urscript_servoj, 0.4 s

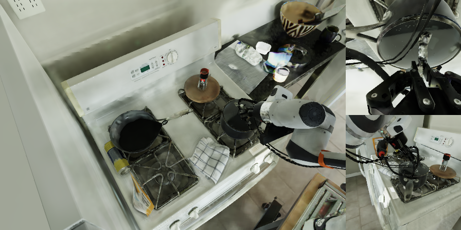R joints -2 -19 -9 -151 -43 167 49, 528 -88 163, 56 -24 -79, 38 92 0, 16. Camera 360 491 950, 39 -38 -84, -70 -71 0
servoj([-0.0423, -0.3265, -0.1655, -2.6371, -0.7493, 2.9089, 0.8598])
rq_move(208)

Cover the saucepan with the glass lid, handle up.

servoj([-0.0409, -0.3138, -0.1649, -2.6294, -0.7466, 2.9093, 0.8634])
rq_move(255)
